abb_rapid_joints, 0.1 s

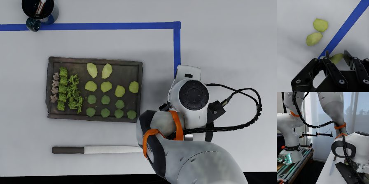R joints -26 31 5 -134 -12 166 -36, 479 -166 44, 1 0 -100, -44 90 -1, 43. Camera 450 -32 1117, 7 -1 -100, -15 -99 0
MoveAbsJ [-26.4,30.8,5.3,-133.5,-12.3,165.9,-36.1], vmax, fine, tool0;
g_MoveTo 42.6;

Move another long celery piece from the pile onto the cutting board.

MoveAbsJ [-20.7,29.8,5.0,-132.2,-9.8,162.9,-27.1], vmax, fine, tool0;
g_MoveTo 2.7;
